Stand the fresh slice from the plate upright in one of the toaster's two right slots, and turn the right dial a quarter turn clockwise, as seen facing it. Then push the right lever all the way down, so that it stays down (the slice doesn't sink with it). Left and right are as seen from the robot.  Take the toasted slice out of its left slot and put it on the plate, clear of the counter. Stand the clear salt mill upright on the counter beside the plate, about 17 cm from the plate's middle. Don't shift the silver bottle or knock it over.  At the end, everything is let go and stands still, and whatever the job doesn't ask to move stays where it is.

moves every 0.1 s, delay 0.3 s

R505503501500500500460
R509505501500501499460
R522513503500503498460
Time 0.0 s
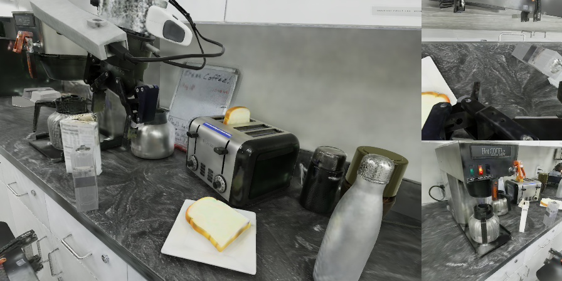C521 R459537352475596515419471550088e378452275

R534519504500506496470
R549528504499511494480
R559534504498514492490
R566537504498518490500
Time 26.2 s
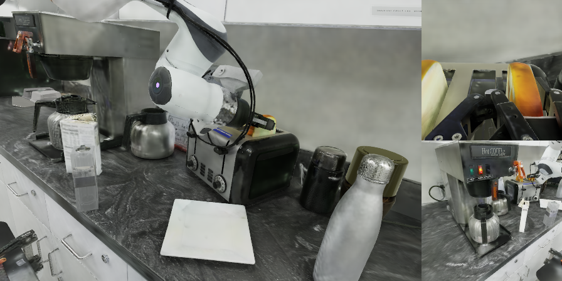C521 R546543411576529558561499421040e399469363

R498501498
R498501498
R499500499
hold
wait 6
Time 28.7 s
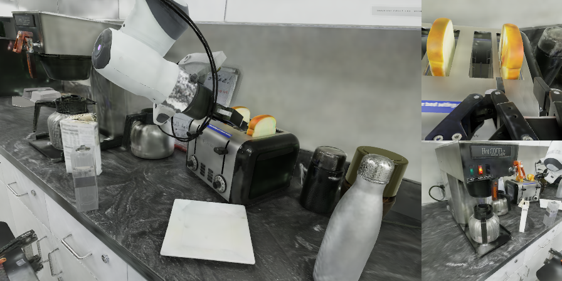C521 R521542394576545546556488418040e379459350

R468551479486499508500
R489560489491495507500
R506565497495492505500
R521558504499491503500
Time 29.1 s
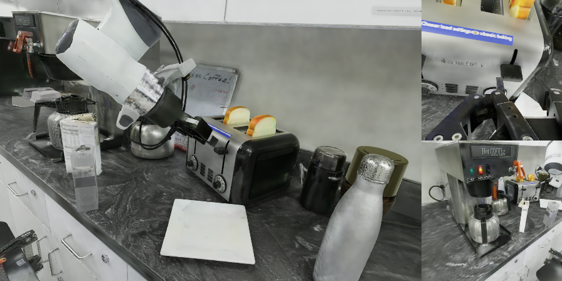C521 R505554386572560535557476422040e372458345

R530548506502492500500
R529533505502494498500e512533544
R525521507501496496500e504533539
R519510507500498495500
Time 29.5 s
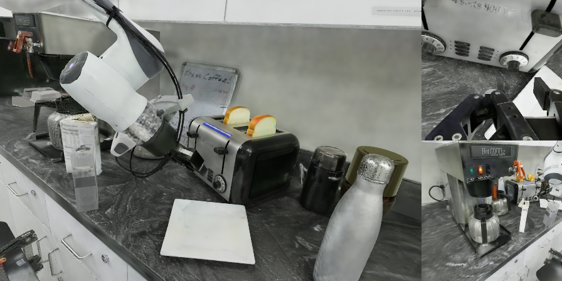C521 R502573385564567538566478428040e378461351

R515504508499499495500
R513500507500500496500
R514498506501501496500
R514498504501502496500
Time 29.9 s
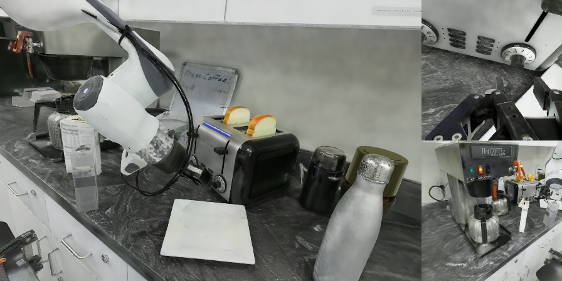C521 R505581385561568542570480431040e382465358

R514498504501502496500
R512499502501502497500
R509500501
R505501499
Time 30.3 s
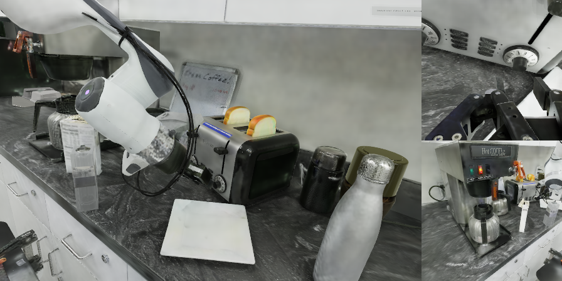C521 R506581386561567542570479432040e381466359

R502500499
hold
hold
R498499501
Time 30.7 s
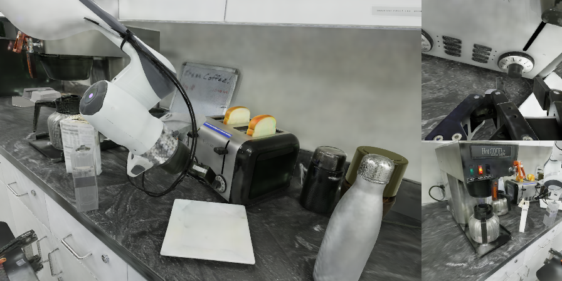C521 R509581386563565542569478431040e381469362

R498499501
R498499501
R498499501
R498499501
R498499501
R498499501
R498499501
R498499501
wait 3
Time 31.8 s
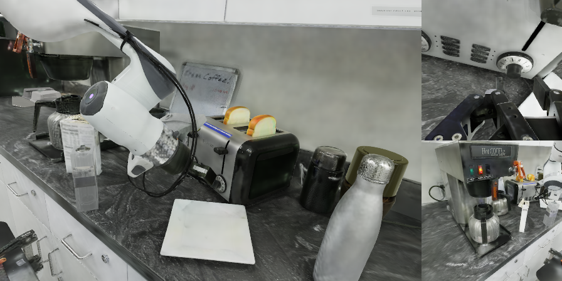C521 R509581386564565542568478430040e380470363

hold
R500500498
R500500497
R500500497
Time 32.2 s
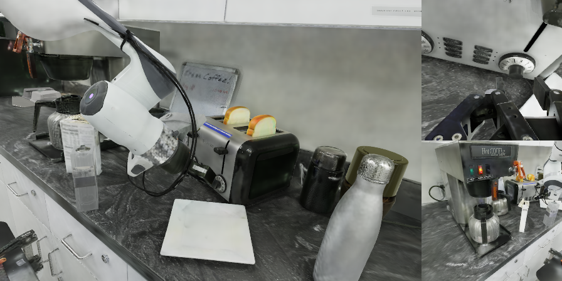C521 R509581387563565542568479430040e381469362

R503503499498499499500
R506507500
R511512503498499498500
R516517506498499498500
R519518508
R520518509
R517514506e501529525
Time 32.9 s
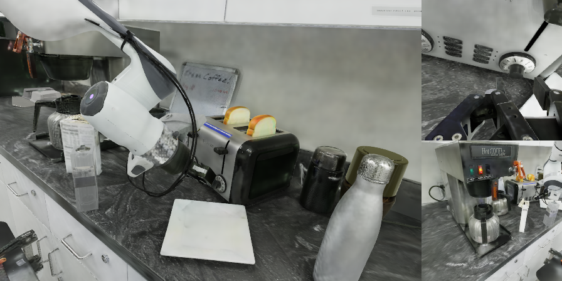C521 R509582387563565542569478431040e381469363

R513512504e498526521
R510510503
R507509502
R507508502499501500460
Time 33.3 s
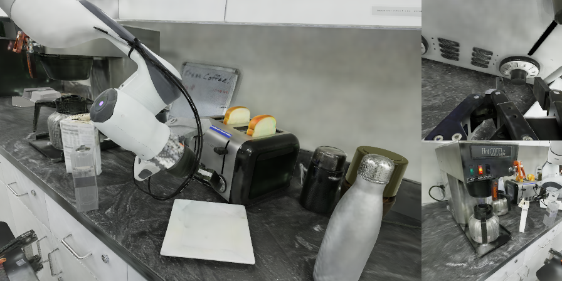C521 R512584389563565543569478432040e384472366

R506508502500501500460
R506507501499501500463e495518513
R505506500499501500474e495516512
R503505501504503505480
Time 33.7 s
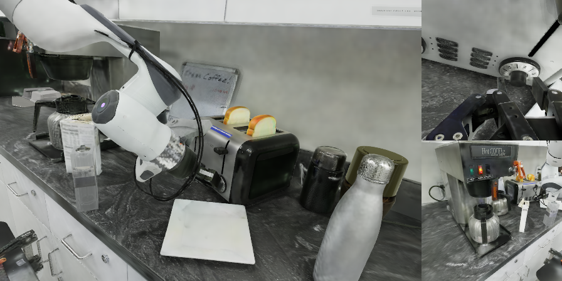C521 R512585389563565542569477432037e383474367

R503505501509506510480
R503505502513507514480
R503505502516507517490
R503505503518507518490
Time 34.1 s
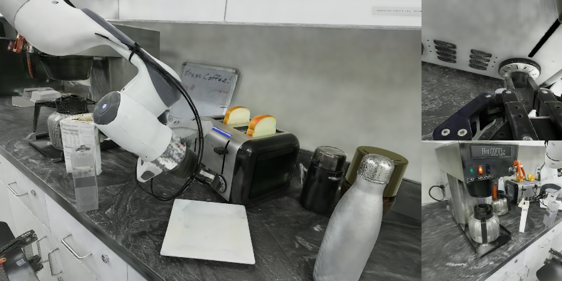C521 R513585389564565542568479429020e383476368

R503505503520507519490
R503504503521507519490
R500500500500500500490
R500500500500500500490
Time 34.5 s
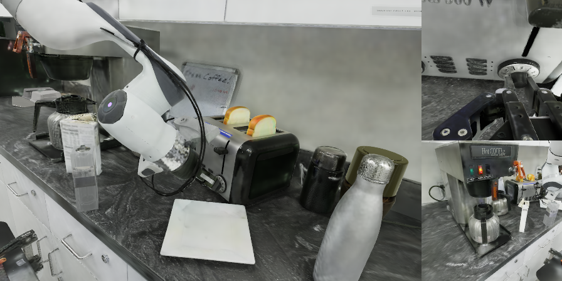C521 R513585390559567545563498422020e387472366

R499499500497499497490
R499499500497499498490
R499499500497499498490
R499499500501499502490
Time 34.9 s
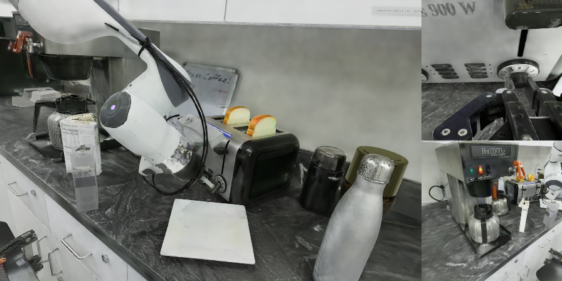C521 R513585390557566548560507420019e390469363

R499499500504500506490
R499499500508502510490
R499499500512503513490
R498499501515505514490
R498499501516505514490
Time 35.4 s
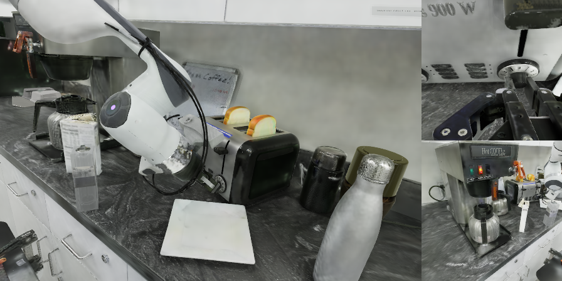C521 R513585390557567549560508420019e391468362

R498498501516506513490
R497498500515506513490
R497498500515506513490
R497498500516507514490
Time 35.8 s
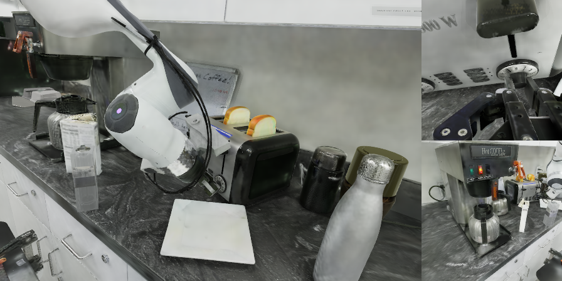C521 R513585390552566554554524419020e396465358

R497498500516507514490
R496498500516507513490
R497498500511505510490e510493488
R497498500507503507490e506495491
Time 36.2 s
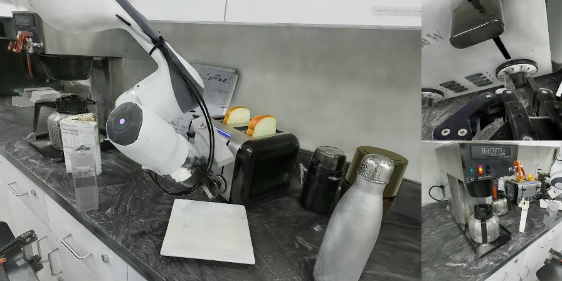C521 R513585390549563561546541421020e401462355

R497498500504502505490
R497498500502501504490
R496498499502501503522
R496498499501501503522
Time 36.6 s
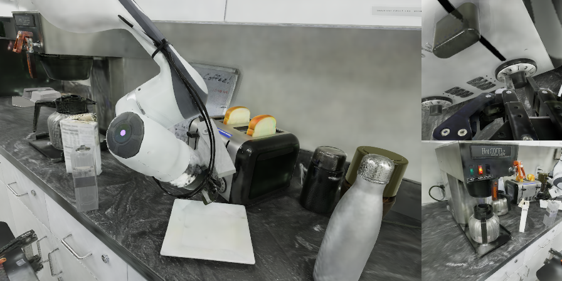C521 R513585390547560565539552424020e404461353

R495498498501500503522
R494498498501500502514
R494498498493490491500
R494498498485480480500
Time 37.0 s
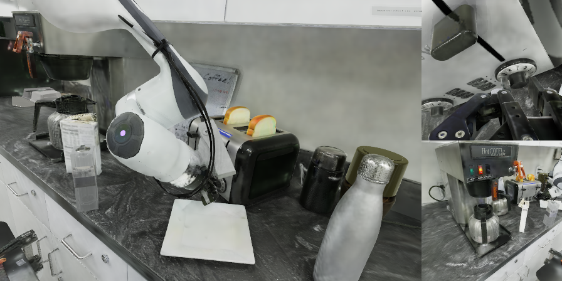C521 R513585390547560565537553424033e404461353

R494498498479472471500
R494499498476468466500
R494501498475467465500e471522530
R495502497476468466500e469527534
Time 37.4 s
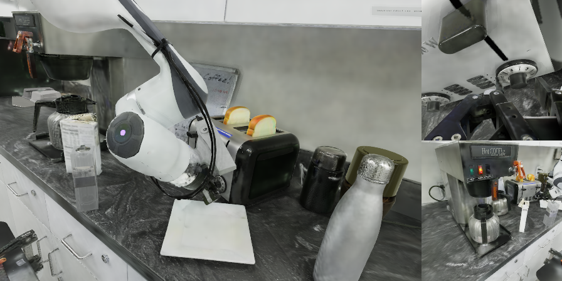C521 R513585390547560565544548424043e403461353

R497502496478482475500
R499502496481495482500
R500501497483505488500
R500500496483510490500
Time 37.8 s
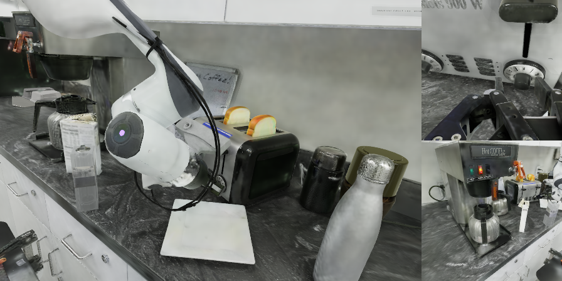C521 R512584390546559566578509438043e398465359

R503497497483512491500
R505496497484514492500
R505497497489510494500
R503498497493507496500
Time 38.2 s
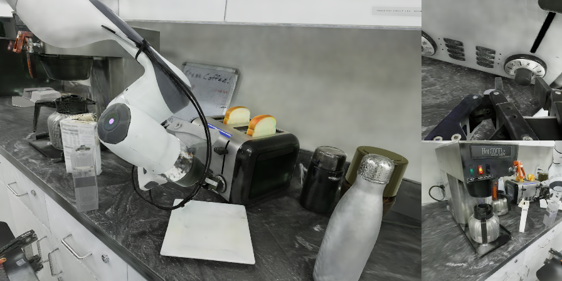C521 R512586390554563555576490436043e389470364

R503499495496504498500
R503499494497503498500
R502498495497502498460e495505503
R502497496498502499460
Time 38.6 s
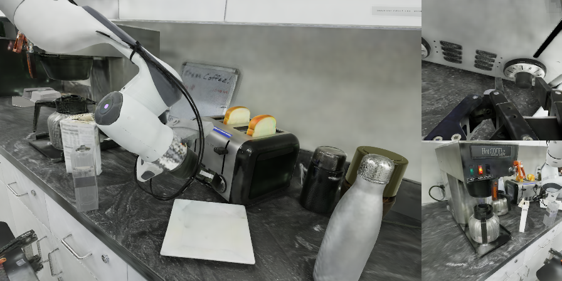C521 R512586390561565544570481431043e383475368

R501497498498502499461
R500498500499501499471
R500498500503503503481
R500498500508504507481
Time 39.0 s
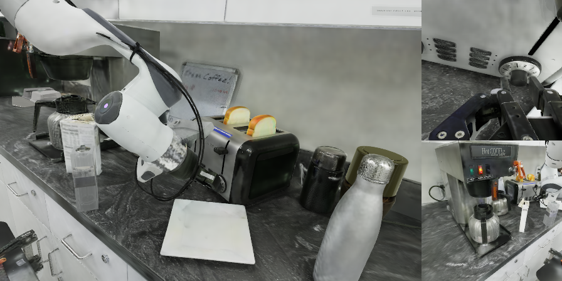C521 R513586389562566542569479430025e383476368

R500498501511506511481
R500498501514506513490
R500498502516506515490e531469475
R500498502517505516490
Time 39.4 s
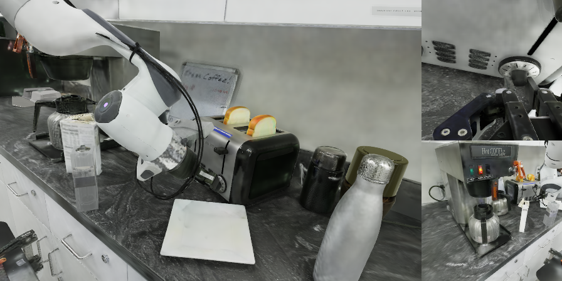C521 R513586389563566541567480429020e382476369

R500498502518505516490
R501497502519505516490
R500497502520505516490
R500497502520505515490
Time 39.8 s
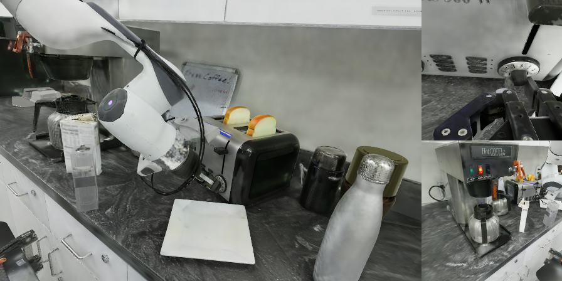C521 R512586389559568544562497421019e387471365

R500497502520505515490
R500497502520505515490
R500497502520505514490
R499497502520506514490
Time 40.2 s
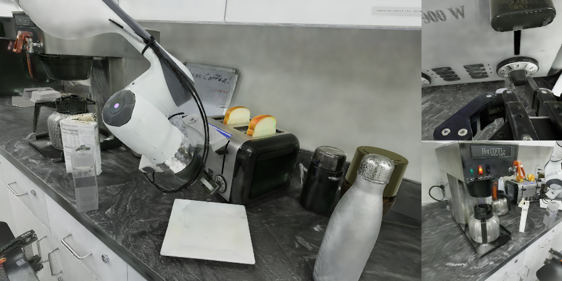C521 R512586390554568550555517418019e394466360

R499497502520506514490
R499497502519507514490
R499497501515504511490e514493487
R499497501510502508490
